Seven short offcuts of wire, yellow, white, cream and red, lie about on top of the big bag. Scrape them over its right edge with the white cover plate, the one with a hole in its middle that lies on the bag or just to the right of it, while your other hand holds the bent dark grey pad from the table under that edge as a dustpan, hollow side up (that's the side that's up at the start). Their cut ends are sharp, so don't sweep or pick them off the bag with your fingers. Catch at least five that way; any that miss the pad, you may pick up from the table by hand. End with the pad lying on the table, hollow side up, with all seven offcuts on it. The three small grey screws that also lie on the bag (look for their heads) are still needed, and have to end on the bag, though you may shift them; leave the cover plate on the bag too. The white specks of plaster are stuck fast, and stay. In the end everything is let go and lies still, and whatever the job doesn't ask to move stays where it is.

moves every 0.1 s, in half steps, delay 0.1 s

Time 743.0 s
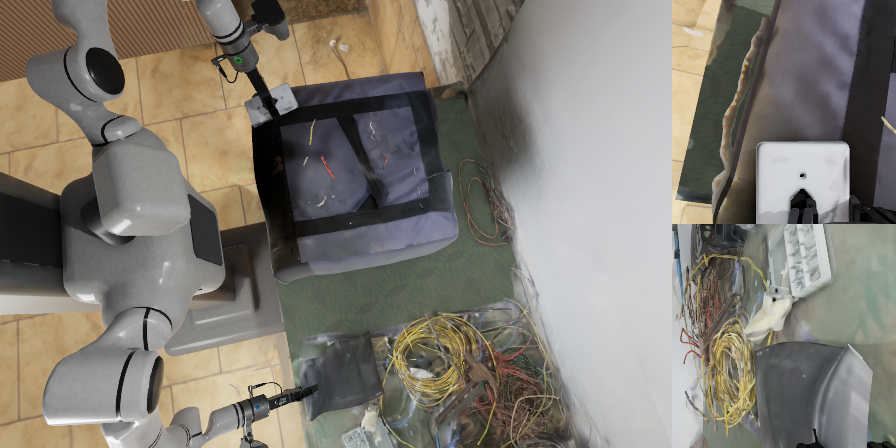C577 R490766196581556519446583485027e423667189 L466686364521597486540478411032e400604399

L499464503
L499464503
L499472503
L499480503
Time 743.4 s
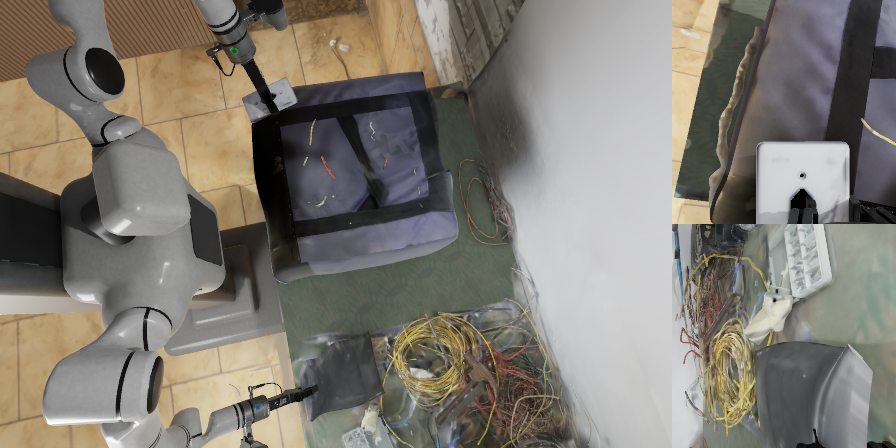C577 R490766196581556519446583484027e423666189 L466680364521597485540478411032e400601398

L499490503
L501496502
hold
hold
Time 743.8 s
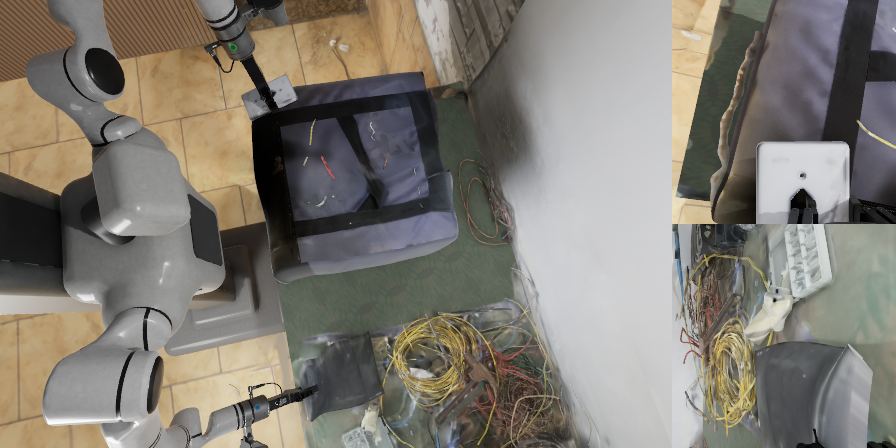C577 R490766196581556519446583484027e423666189 L466678364521597485540478411032e400599398

hold
R500490500 L513496494497498499490
R500482500 L530492487494496499490
R499468496 L559484477493492497490
R499460496 L580480468492488496490
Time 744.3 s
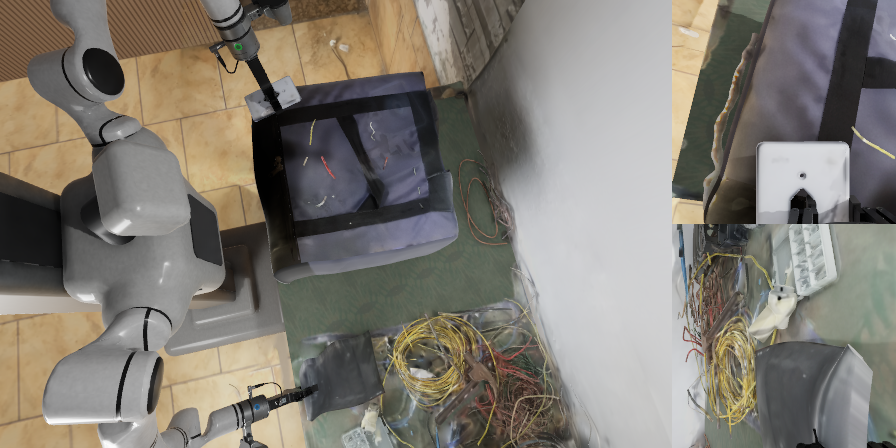C577 R490763197581556520446583484027e422663186 L470678363521596484543476413032e404600398

R499448498 L603474456490486492490
R498442504501502497490 L612474452488484493490
R494436516502502496490 L619478447487484492490
R489436531505502497490 L618482446487484492490
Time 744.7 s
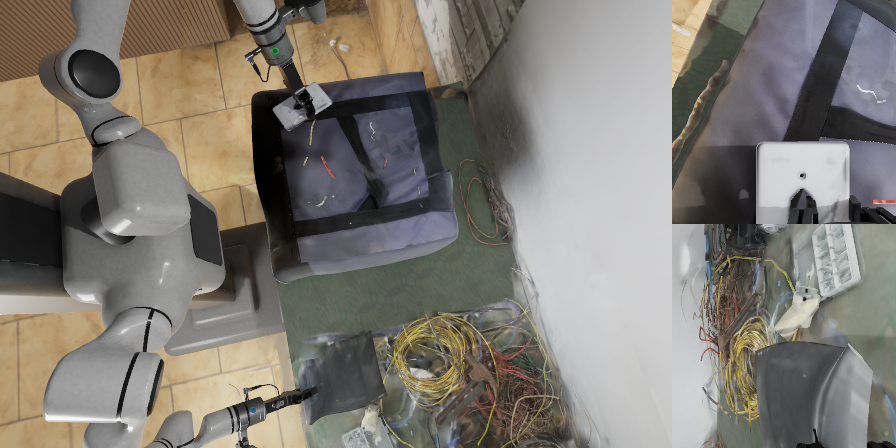C577 R490752198582555519448584485027e416654180 L490674356527594481554469422032e421604397

R487440545507504496490 L616488444486484493490
R485448553506506494490 L616490444486484493490
R483456562508506494490 L616496444487484494490
R486458565510508493490 L616498444485482496490
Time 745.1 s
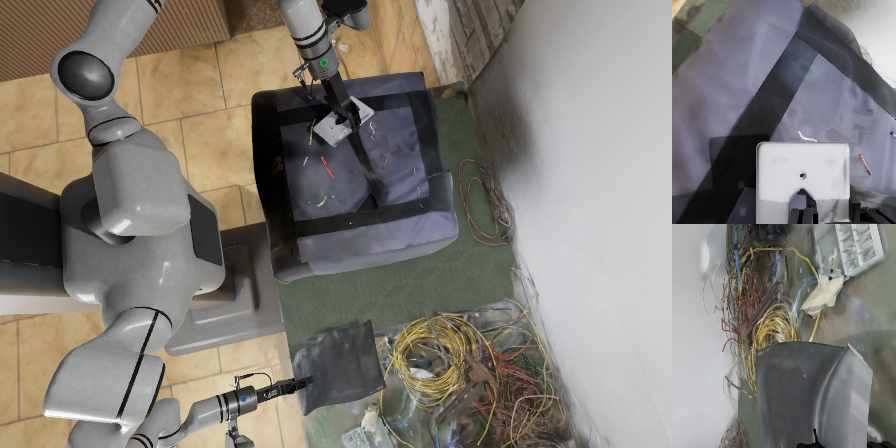C577 R487741208584551519450586488027e407648180 L514672347534591477562460433032e439608391

R487460567509508492490 L614500443485482496490
R486460569509506492490 L612502444487482494490
R488458568507506493490e470502527 L609502447487482494490
R488458565507506493490 L604502447488482496490
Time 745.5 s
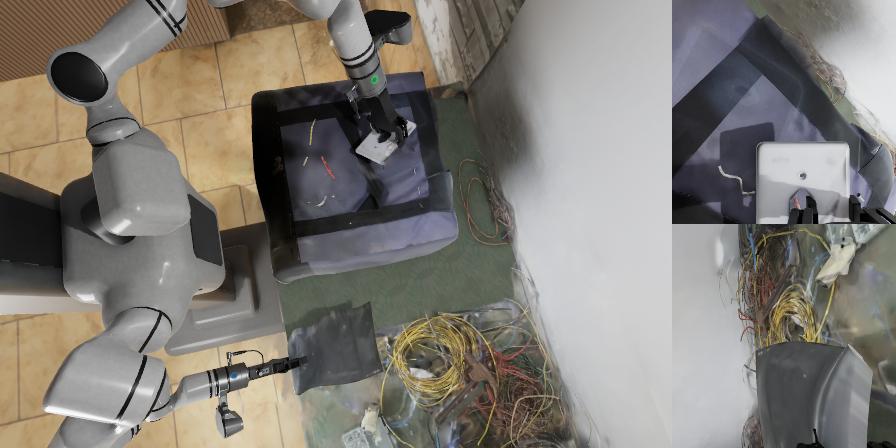C577 R484733221587546518454589494027e399647185 L537672338541587474569451447032e454612379

R490462557510506493490 L576518459491488497490
R493466550507506493490 L550530467493494497490
R494470542506504494490 L522538486
R496474537506504494490 L507534493
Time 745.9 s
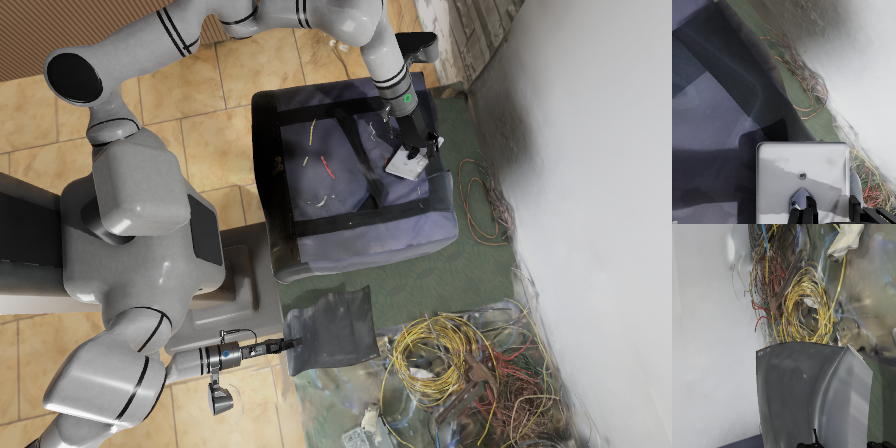C577 R482726232589541517458591500027e394648191 L551676331545585472572447455032e462615368

R497482524 L499522498
R499486520 L500510500
R501490509 L501500497
R502494506
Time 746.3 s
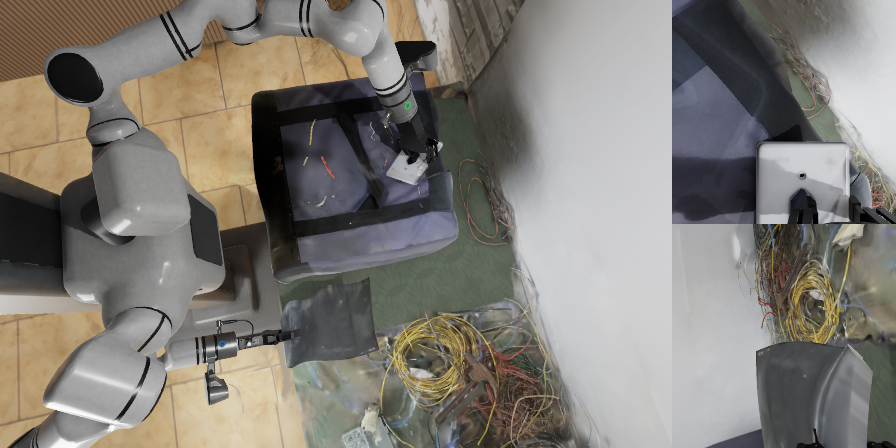C577 R481723237590539517460591502027e392648194 L552679331545585472572447455032e462617368

R501498504
R502498503
R502498503
hold
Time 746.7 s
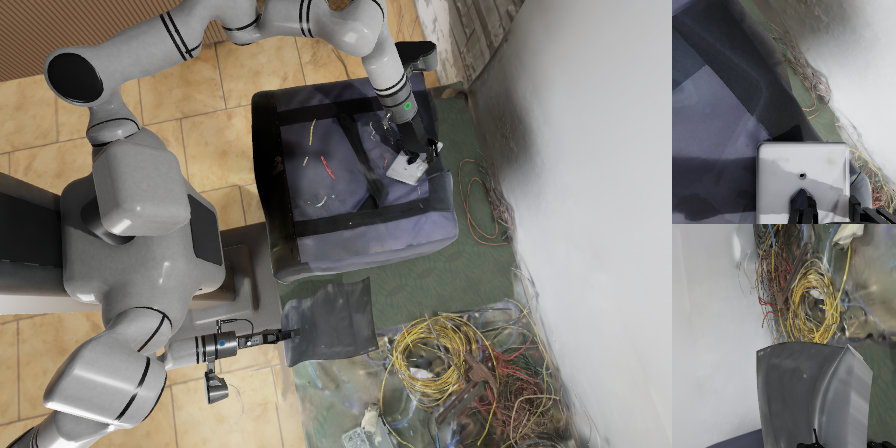C577 R481723237590539517460592502027e392648194 L552679331545585472572447455032e463617368

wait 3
L500502500
L500504500
hold
L498504501
hold
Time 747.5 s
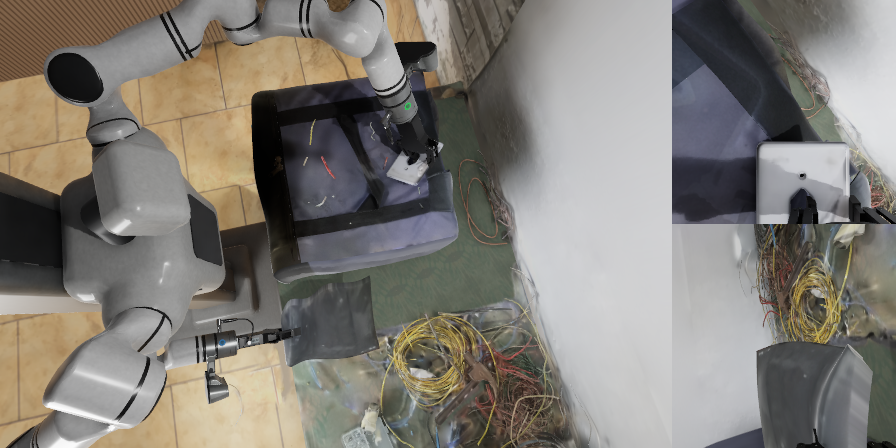C577 R481723237591539517460592502027e392648194 L552679331545585472572447455032e462617368

hold
L499504503
L500504500
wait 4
R498498501 L486500512500494500490
R498496504 L472500523498490501490
R499494506501500502490 L453502546501484502490
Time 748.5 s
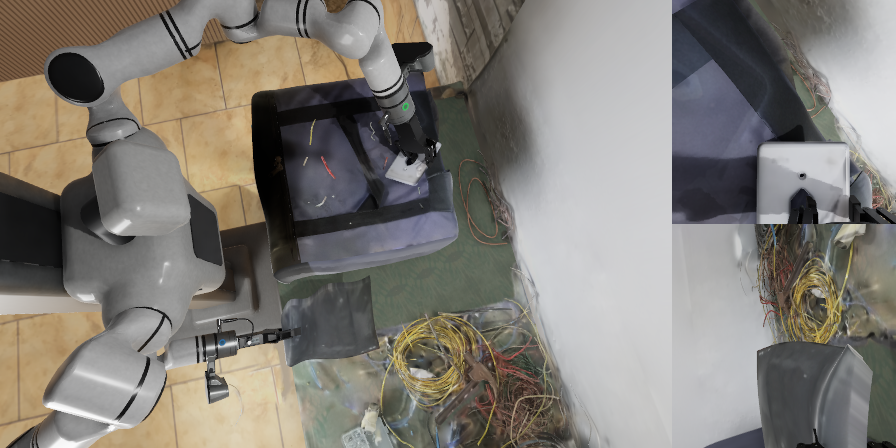C577 R481722238591539517460592502027e392648194 L550679331546584472573446458032e461618371

R497494507 L441502559501476502490
R496492505502500503490 L430502564503472501490
R496492508 L425502564503468501490
R496488508503500505490 L426504552503466501490
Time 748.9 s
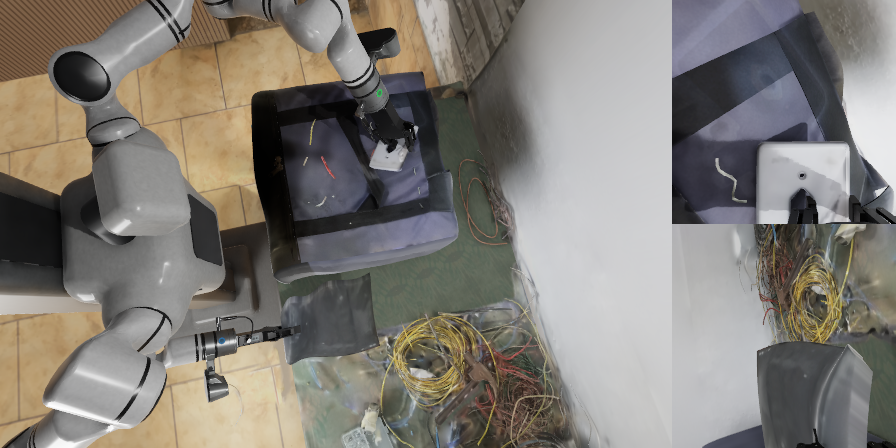C577 R481721239590540517459591502027e391647194 L538679341550584480580446474032e451618382

R495488511503500505490 L428504543504462502490
R495486511503500505490e482480509 L418504528504470502490
R493488512503500505490e481480511 L410504519504478502490
R494486509502500506490 L410504509503486501490
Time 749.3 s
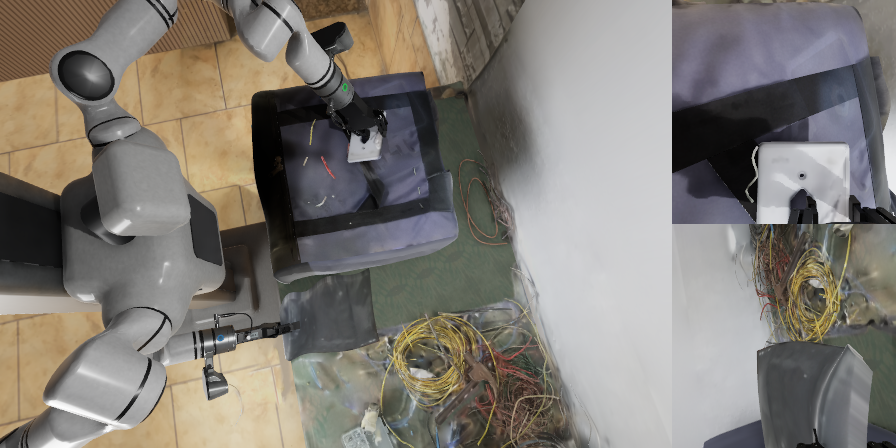C577 R480718242589542519457590504027e388644195 L523679347553584493584447495032e442616390

R495488511 L412504501503494501490
R496488508503500505490 L428504500
R496490508 L446504502504498502490
R496492508 L476482504
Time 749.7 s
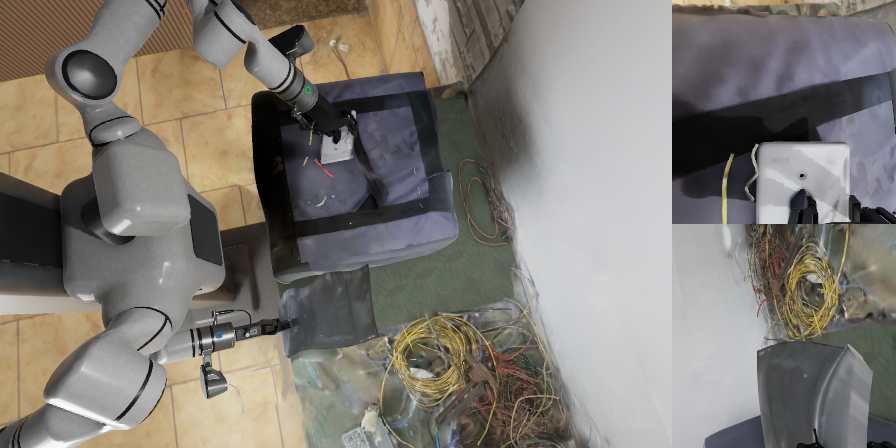C577 R480715244588544520454589505027e386641196 L508679347554584497584446499032e435615394

R494496506502500503490 L498462504
R496496505 L506456508497518495490
R498494504 L493466512494534492490
R497498502 L479488526493536493490
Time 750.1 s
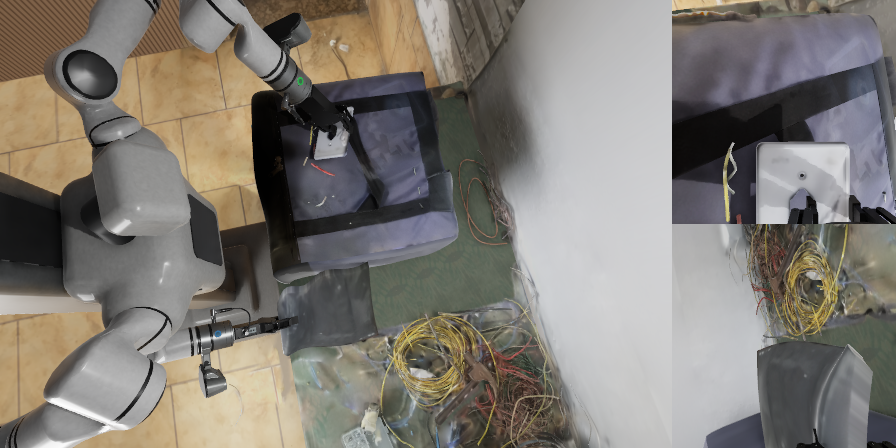C577 R480714245587545520453588506027e385639197 L507672346554584490583445489032e431613396

L471498524491542494490
Re493494507 L469504526488542493490
Re491494508 L471504524488542493490
L470504520487544494490
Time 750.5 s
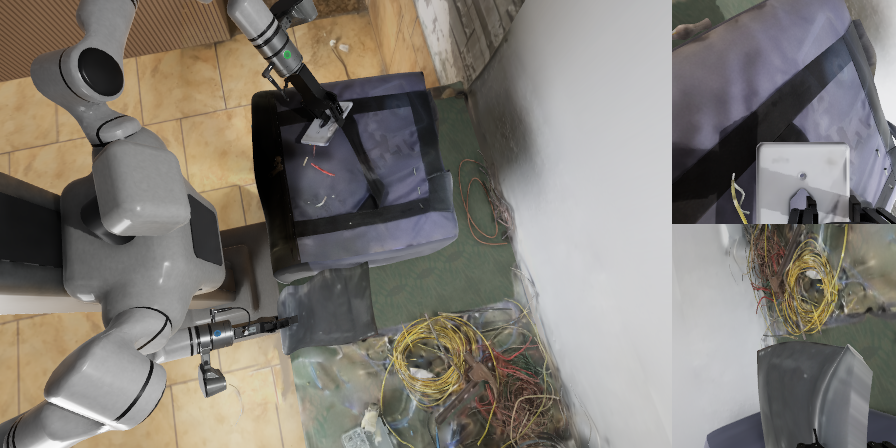C577 R480714245587545521453588506027e385639197 L502670349553579470572439466032e414618400

L470500516487544494490
L471500514487544494490
L472498512488546493490
L473494511488548493490
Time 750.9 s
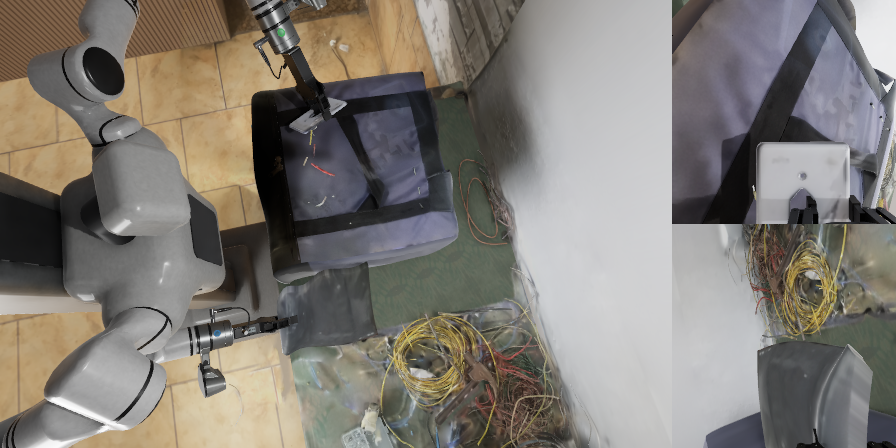C577 R479714245587545520453588506027e384639198 L495671353541573445549432446032e411627400

L474492508487550492490
L476492507488546493490
L477492506491542494490
L485506503494532494490
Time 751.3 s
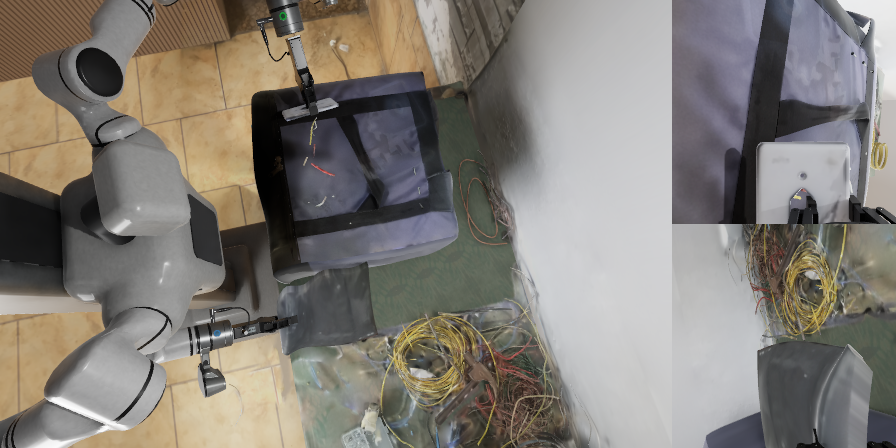C577 R479714245587545520453588506027e384639198 L489670355523567429523426437032e422628398

L491522501494520499490
L497530499496510501490
L501528497
L501516497
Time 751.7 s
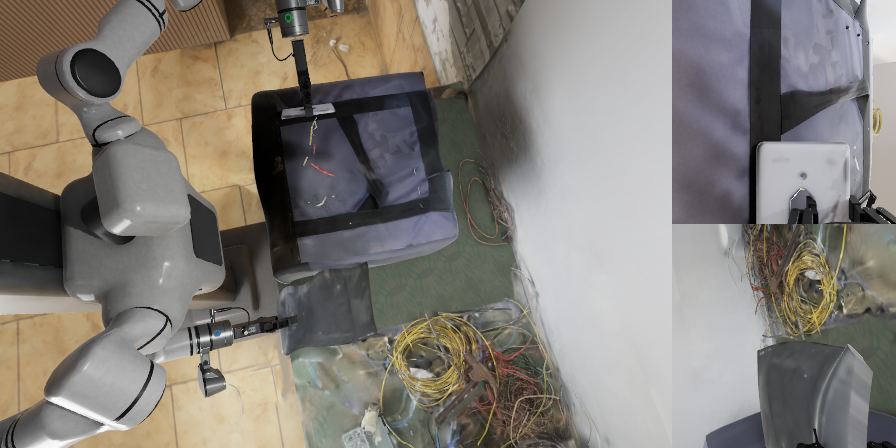C577 R479714245587545520453588506027e384639198 L487675356514564425513423437032e429629395

L500506500
L498504501
L498504501
L498504501
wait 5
L503500483498498501490
L506496465493498500490
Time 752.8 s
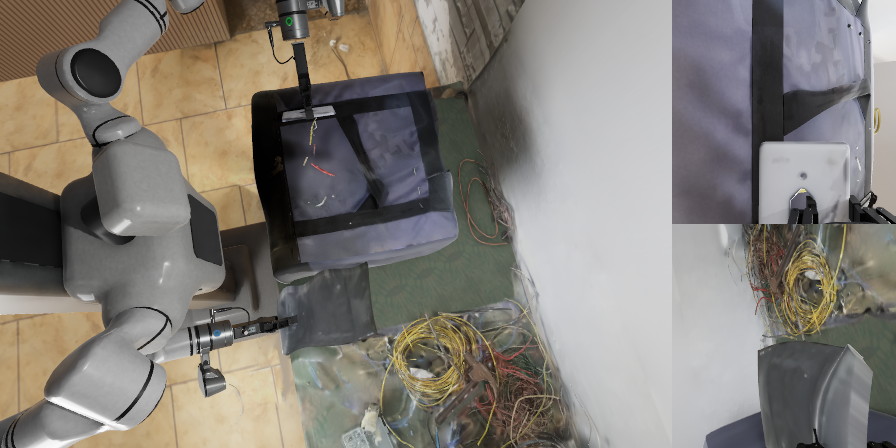C577 R479714245587545520453588506027e384639198 L488676355515564424513423438032e430630395

L509492438485502496490
L513492422481502496490
L514492413478502496490
L517492414478502496490
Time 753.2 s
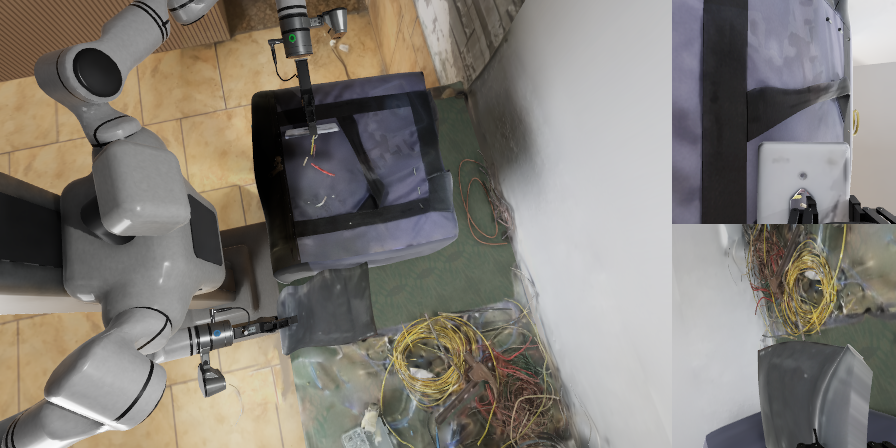C577 R479714245587545520453588506027e384639198 L490674342516555418512417446032e428637393

L517492414478500496490
L514492413478500496490
L517494400485502496490
L522494385491502497490
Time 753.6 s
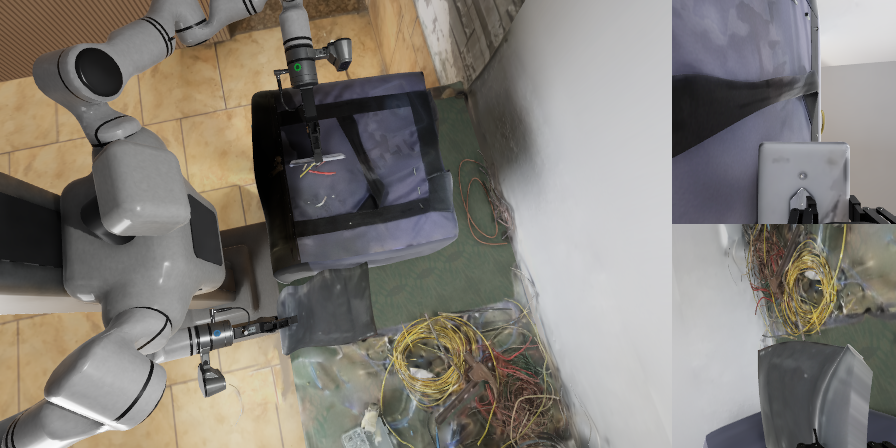C577 R479714245587545520453588506027e384639198 L494673325518542411510409459032e429646389

L525494358495502496490
L529494339
L532494303
L539496277
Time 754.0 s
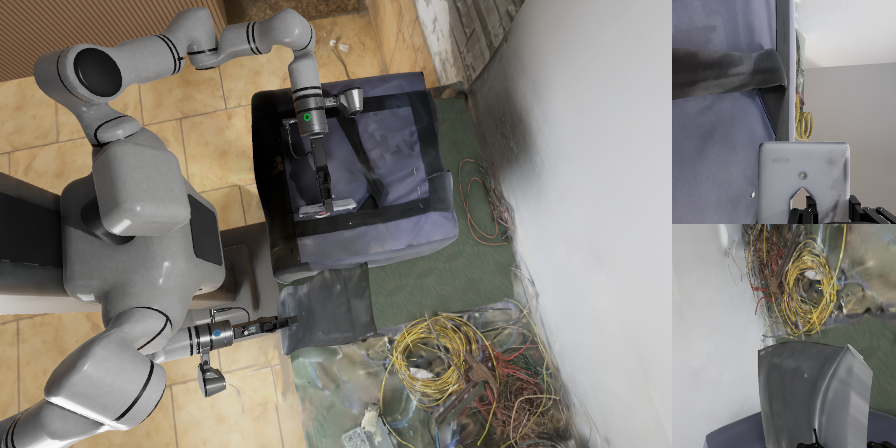C577 R479714245587545520453588506027e384639198 L501673296519540410511408462032e435654379

L536542262499506496490
L536588259498506497490
L517540337
L493474413e535478467
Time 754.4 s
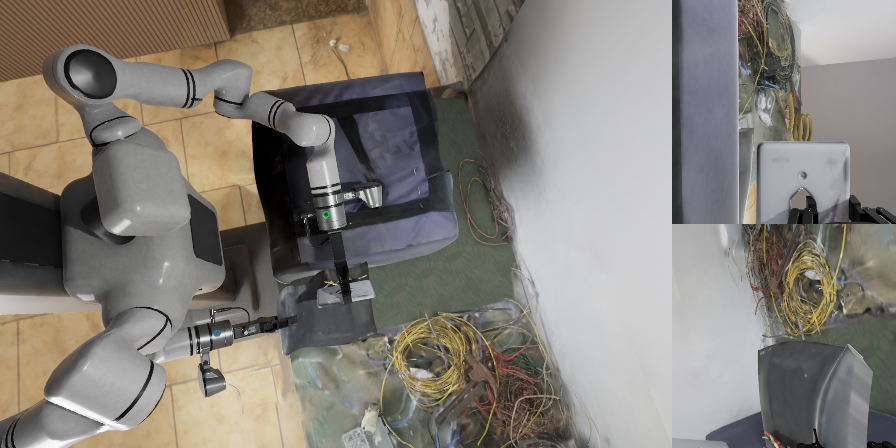C577 R479714245587545520453588506027e384639198 L509684253518540410509408461032e449660358

L490426485e525460527
L483410521
L475416560
L467434584
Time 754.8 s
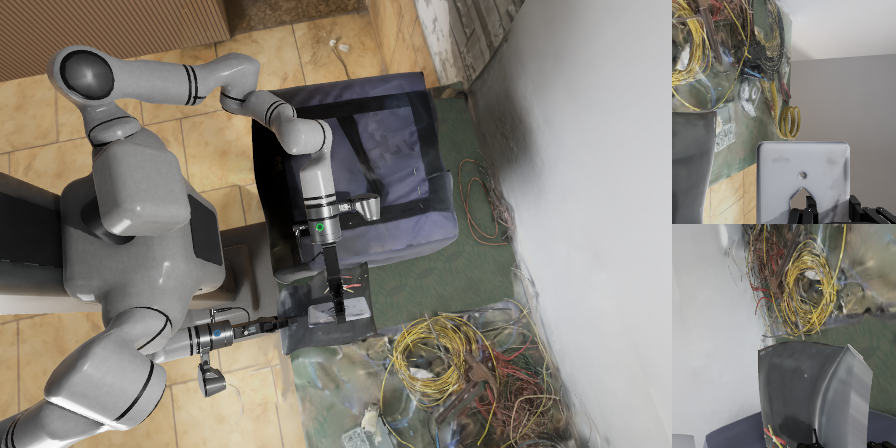C577 R479714245587545520453588506027e384639198 L506670249517538409510408463032e453654359

L466464590521500503490
L463482582538498506490
L465494562550502503490
L467508548555502504490
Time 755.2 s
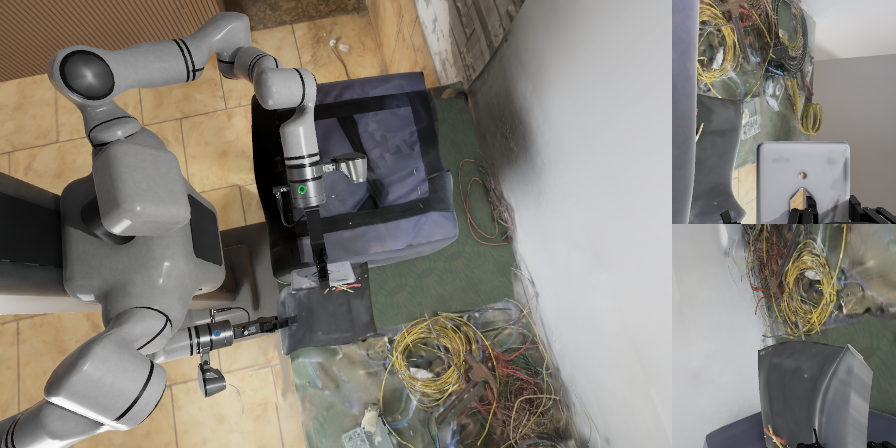C577 R479714245587545520453588506027e384639198 L498664265515554417515416448032e454642370

L467512541558504504490e554388466
L469510540557504506490e550394445
L471508539556504508490
L466508539556504508490
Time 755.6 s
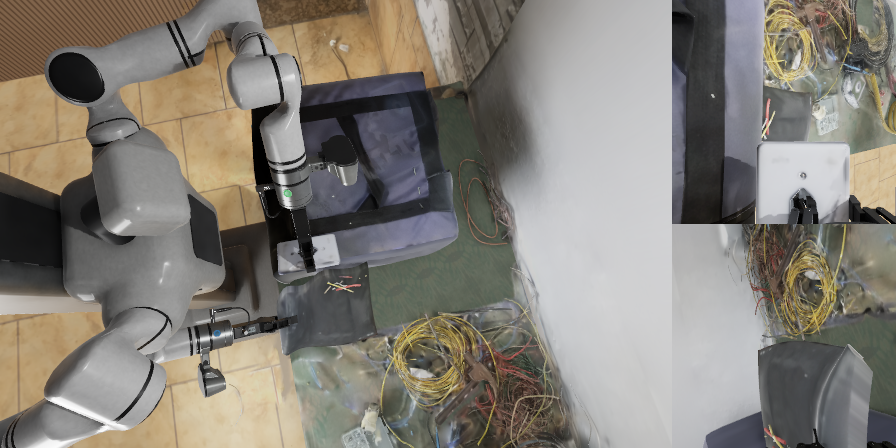C577 R479714245587545520453588506027e384639198 L491667272511580441519440422032e463623366

L468504538556502508490
L467506537556502508490
L470504527546502508490
L471504522538504506490
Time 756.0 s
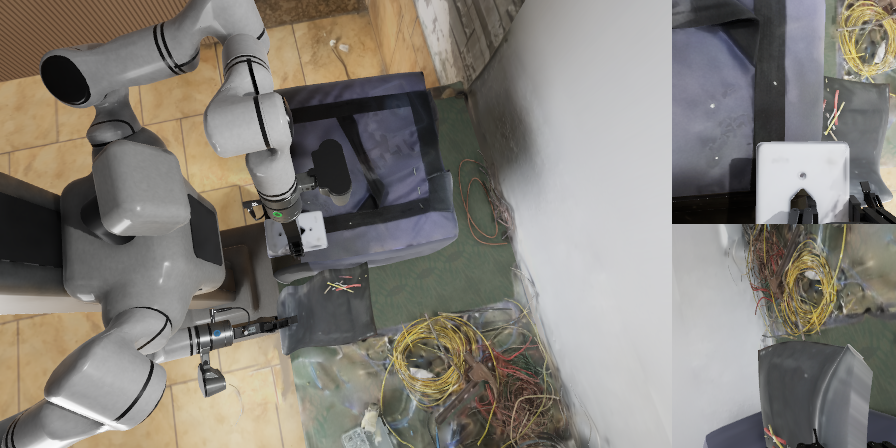C577 R479714245587545520453588506027e384639198 L485670282504597478522478405032e468605348

L479502516528502506490
L485502510519502504490
L493500504510500501490
L496498501
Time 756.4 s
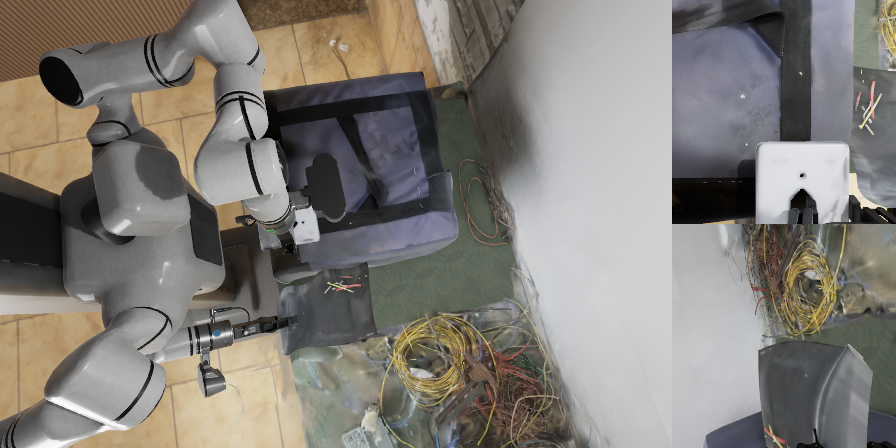C577 R479714245587545520453588506027e384639198 L481672286500600499521499402032e468601336

hold
hold
hold
R504506488 L502500511
R505514475 L506504520
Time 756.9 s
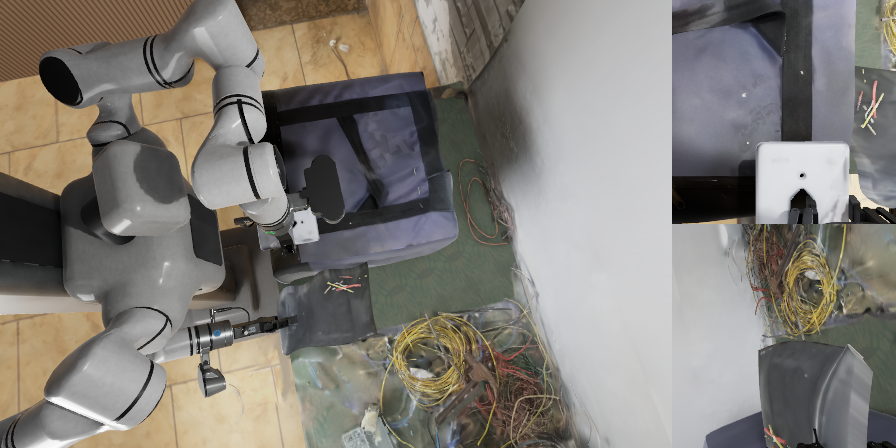C577 R479714245587545520453588506027e384639198 L481672286500600500521500402032e468600335

R508526458 L513508534
R510536450 L519510543
R517550443496498501490 L526514557
R520560441494496502490 L528516568500500500490
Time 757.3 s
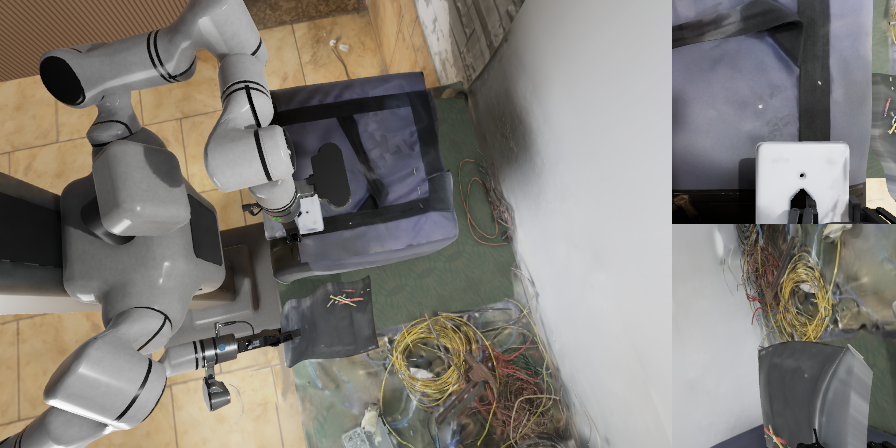C577 R481720236587546520452588507027e390641192 L483673293500600500520500402032e468602341

R522566442493494500490 L532518577
R524572446492492498490 L533520579
R526574449490492499490 L534520576
R528570452492494498490 L531518571
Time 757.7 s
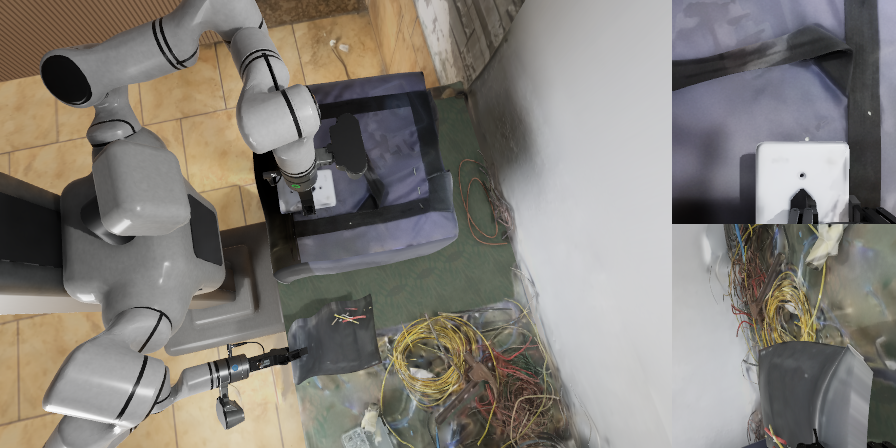C577 R485735224585548521451587501027e399648186 L490677308500600501519501402032e467605353

R523568463492494498490 L523520557
R519566471492492498490 L518524545500498500490
R513560484493494500490 L510526522
R511554491492494498490 L504526509
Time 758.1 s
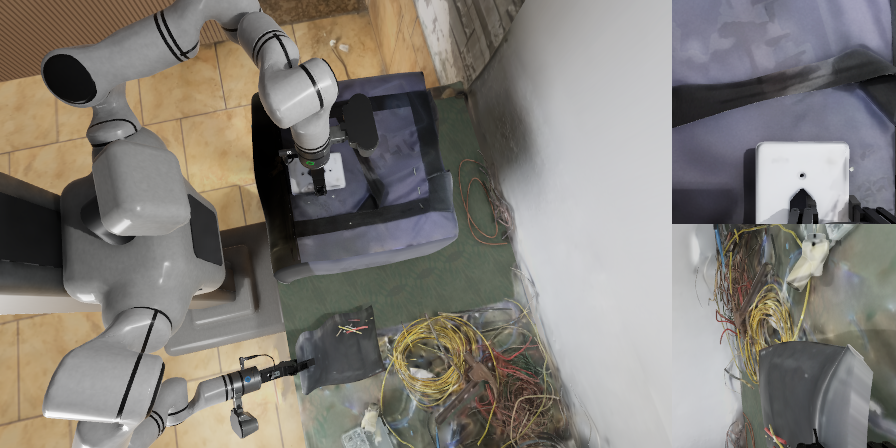C577 R488749216584549521451587495027e409657186 L494682318500600501520501402032e465608360

R507546500494494499490 L500524500
R507542503494494499490 L500522500
R505538504494496499490 L499512498
R503538505494496499490 L499504498
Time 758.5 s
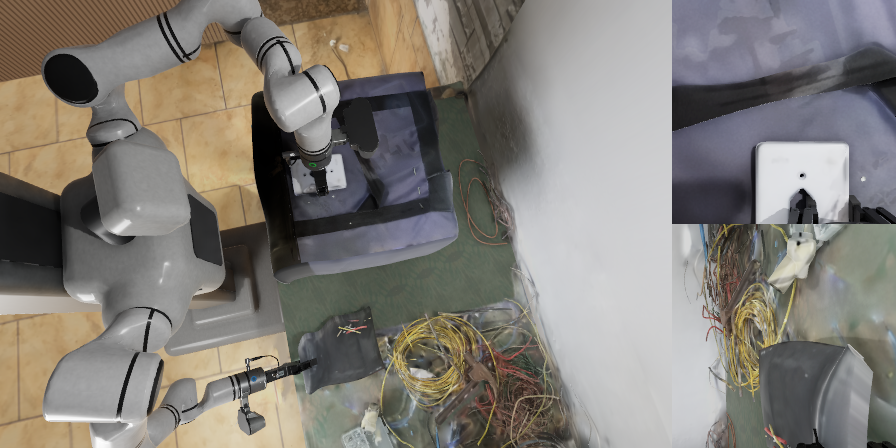C577 R489758215584550522451587489027e415664190 L494686319500600501520501402032e465611361

R503532505496496501490
R503528505
R504514502
R502504503
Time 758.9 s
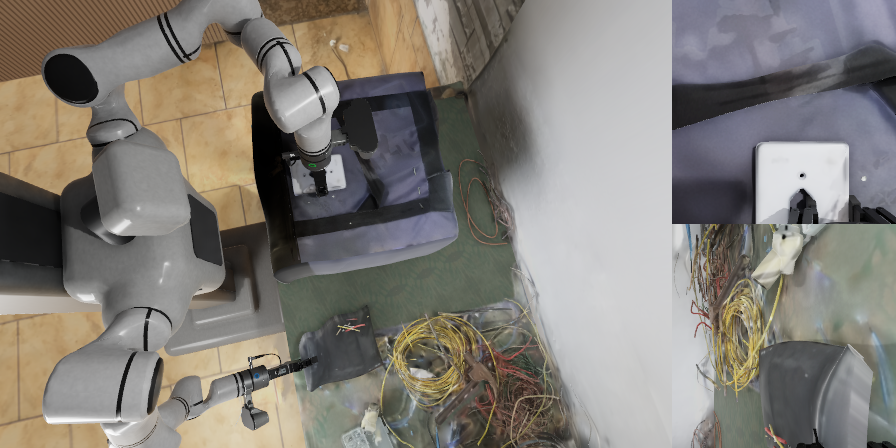C577 R489766215583551522451586485027e419669195 L494686319500600501520501402032e465611361

R504498502
hold
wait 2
R502500499499500498514 L500500500500500500514
R501500497499500498508 L500500500500500500511
